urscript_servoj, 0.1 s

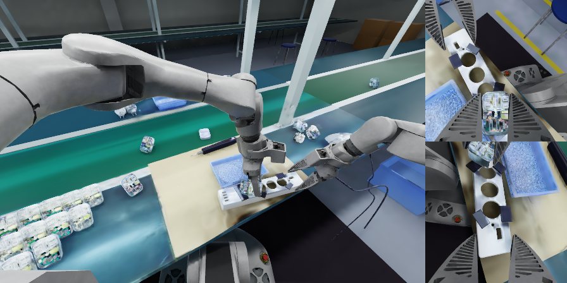R joints -64 -73 -20 -97 0 3 65, 321 -325 39, 18 37 -91, 96 12 24, 72. L joints -18 7 106 -90 -52 52 -37, 261 -152 77, -7 -24 -97, -96 26 1, 57. Base. Camera -108 23 631, 75 -1 -66, -1 -100 0
servoj([-1.1144, -1.2680, -0.3424, -1.6983, -0.0009, 0.0485, 1.1370]) # right
rq_move(103) # right
servoj([-0.3192, 0.1245, 1.8458, -1.5634, -0.9007, 0.9103, -0.6431]) # left
rq_move(135) # left
set_base([0.000, 0.000, 0.0000])

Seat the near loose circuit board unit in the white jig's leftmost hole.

rq_move(112) # right
rq_move(142) # left
set_base([0.000, 0.000, -0.0002])
